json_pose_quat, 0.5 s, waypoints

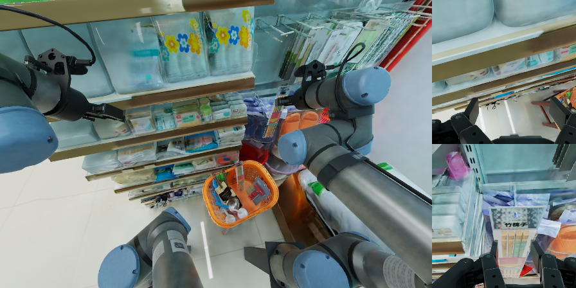R 553 -250 1200, 68 16 -71, 21 -98 -1, 43. L 380 347 1271, 48 0 -88, -1 -100 -1, 87. Camera 70 7 1602, 56 2 -83, 3 -100 -1
{"right": {"position": [0.553, -0.250, 1.200], "rotation": [0.047, -0.920, -0.094, -0.376], "gripper": 0.043}, "left": {"position": [0.380, 0.347, 1.271], "rotation": [0.004, -0.968, 0.006, -0.249], "gripper": 0.087}}

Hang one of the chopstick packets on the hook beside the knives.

{"right": {"position": [0.596, -0.305, 1.351], "rotation": [0.053, -0.891, -0.114, -0.435], "gripper": 0.004}, "left": {"gripper": 0.088}}
